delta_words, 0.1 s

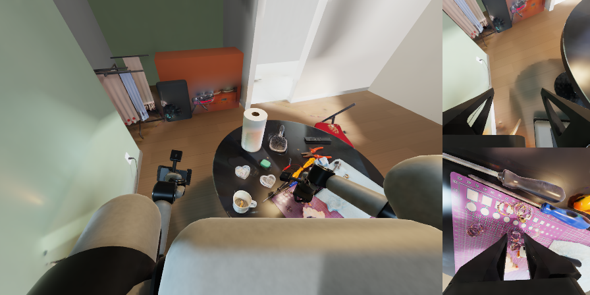R 351 650 311, 0 100 -1, 62 1 79, 30. L -206 563 396, -14 64 76, 98 21 -1, 89. Base. Camera 668, 0 72 70, 100 1 0

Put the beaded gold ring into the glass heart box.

R down 2 close 1 L right 0 tipaway 0 close 1 B500500500
